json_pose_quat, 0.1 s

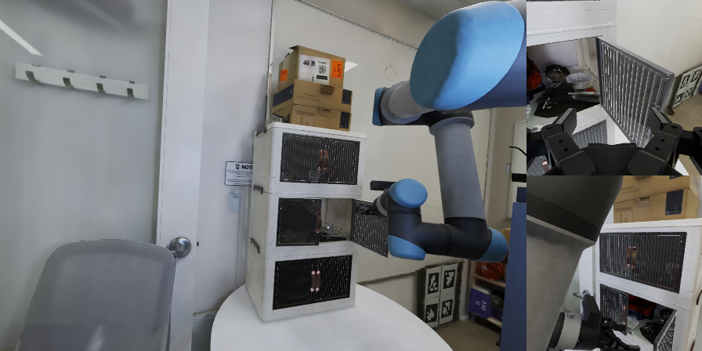R 523 -211 484, 78 -49 -38, -53 -85 0, 80. Camera -68 461 628, 94 -35 -3, -35 -94 6
{"arm": {"position": [0.523, -0.211, 0.484], "rotation": [0.156, 0.798, -0.229, 0.535], "gripper": 0.080}}

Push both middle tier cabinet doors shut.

{"arm": {"position": [0.518, -0.222, 0.483], "rotation": [0.157, 0.798, -0.229, 0.535]}}
